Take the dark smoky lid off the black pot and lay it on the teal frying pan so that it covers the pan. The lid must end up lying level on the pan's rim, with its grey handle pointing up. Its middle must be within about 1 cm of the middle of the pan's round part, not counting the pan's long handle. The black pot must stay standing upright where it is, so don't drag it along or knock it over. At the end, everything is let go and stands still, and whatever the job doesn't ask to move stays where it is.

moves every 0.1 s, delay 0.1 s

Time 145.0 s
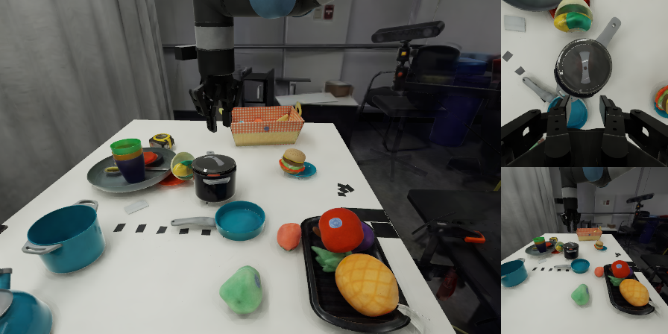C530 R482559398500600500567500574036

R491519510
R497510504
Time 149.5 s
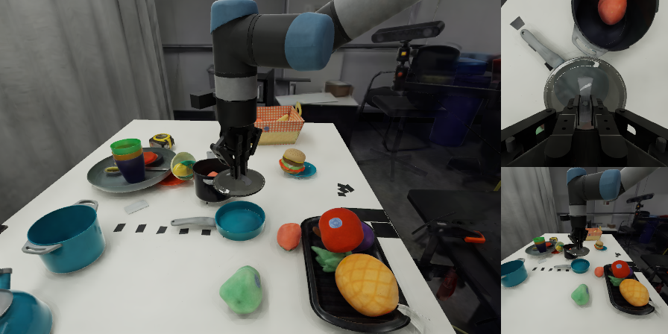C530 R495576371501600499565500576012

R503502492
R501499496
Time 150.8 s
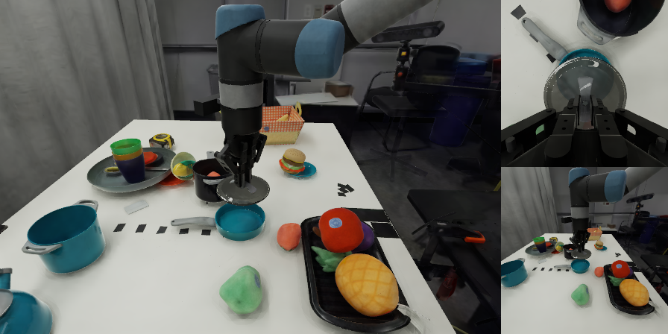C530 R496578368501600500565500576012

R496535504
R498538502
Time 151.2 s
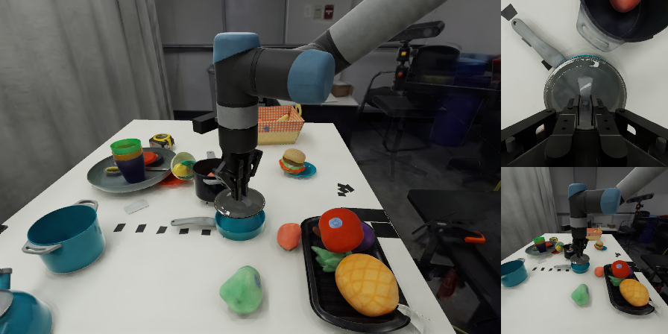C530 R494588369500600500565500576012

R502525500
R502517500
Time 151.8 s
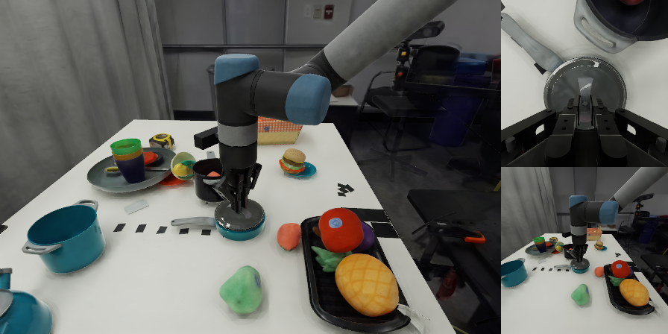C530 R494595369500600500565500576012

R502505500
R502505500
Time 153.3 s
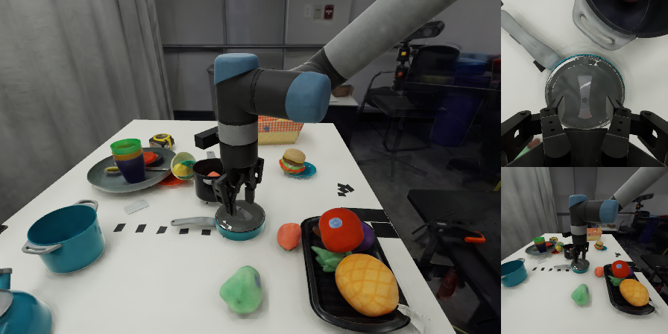C530 R495594369501600499565500576051

R498451501
R498455501
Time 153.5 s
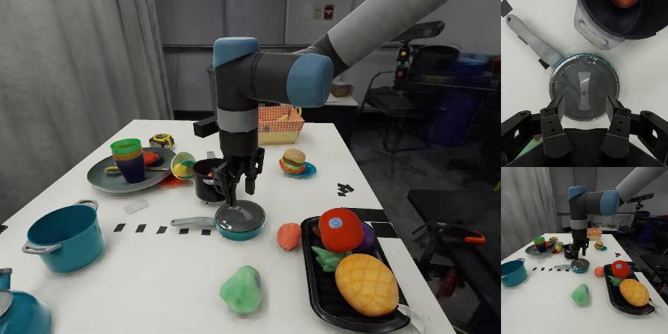C530 R495587369501600499565500576051

R499467500
R499476500
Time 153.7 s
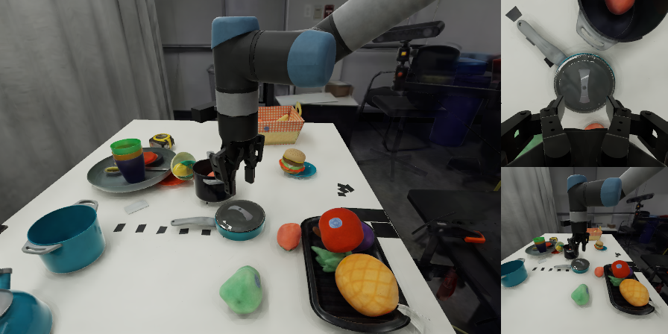C530 R495580369501600499565500576051

R499488500
R498492501
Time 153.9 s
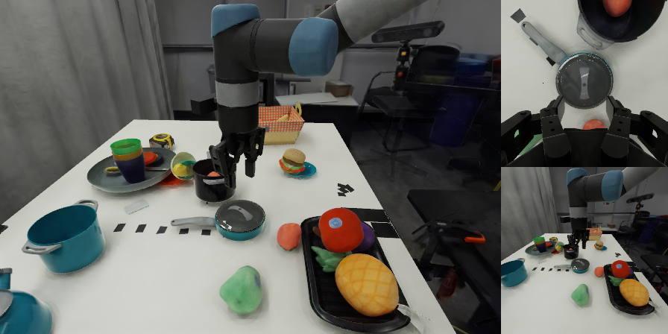C530 R495577369501600499565500576051

R498495500
R499495500
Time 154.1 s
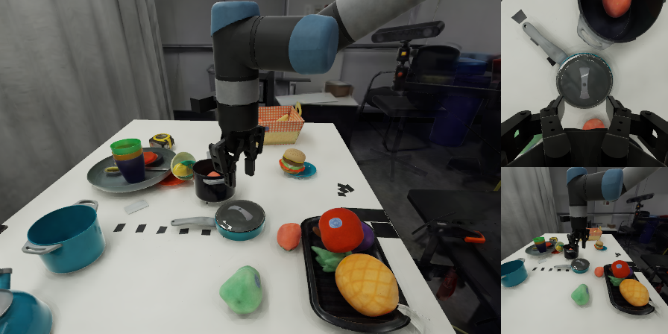C530 R495576369501600499565500576051

R499496500
R499496500
R499497500
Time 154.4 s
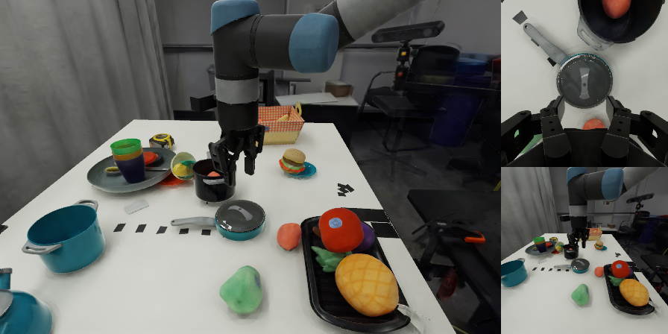C530 R495576369501600499565500576051

hold
hold
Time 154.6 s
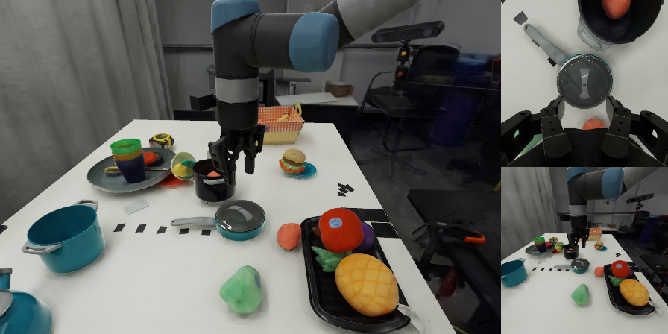C530 R495575369501600499565500576051

hold
hold
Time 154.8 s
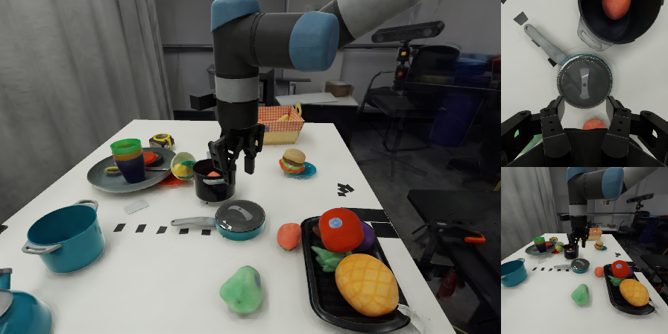C530 R495575369501600500565500576051

hold
hold
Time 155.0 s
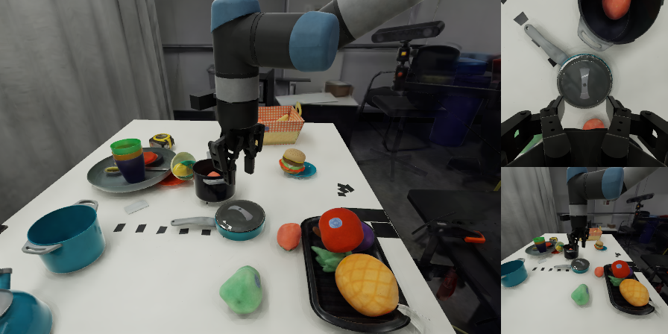C530 R495575369501600500565500576051

hold
hold
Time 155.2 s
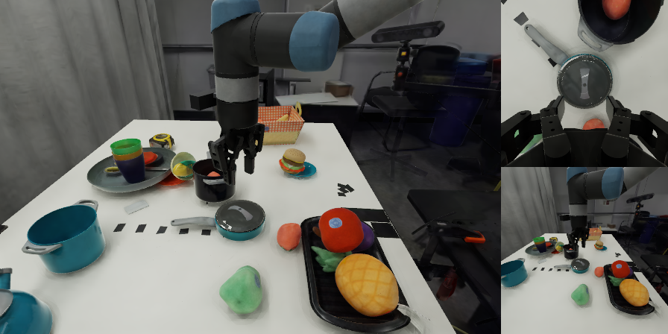C530 R495575369501600500565500576051

hold
hold
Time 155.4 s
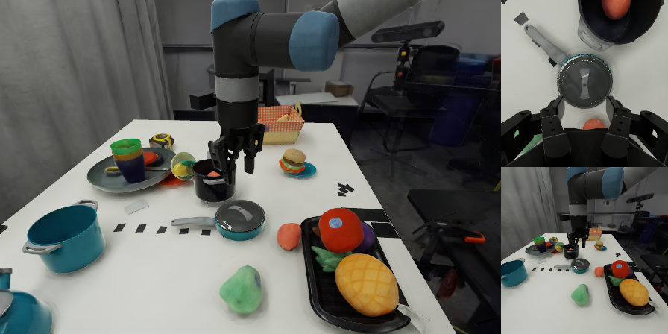C530 R495575369501600500565500576051

hold
hold
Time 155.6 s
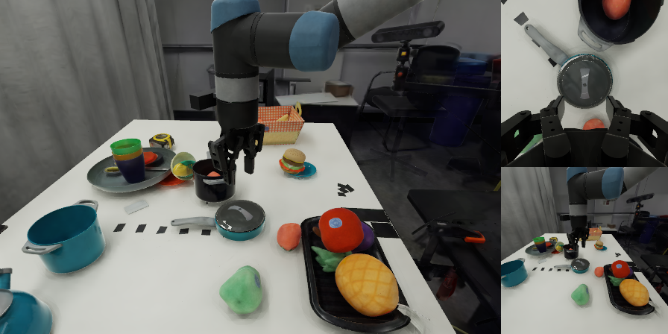C530 R495575369501600500565500576051

hold
hold
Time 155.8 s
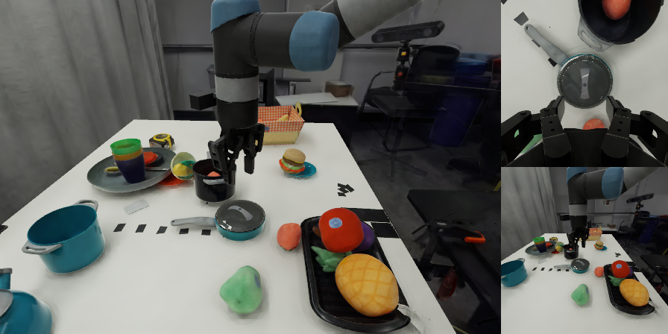C530 R495575369501600500565500576051

done
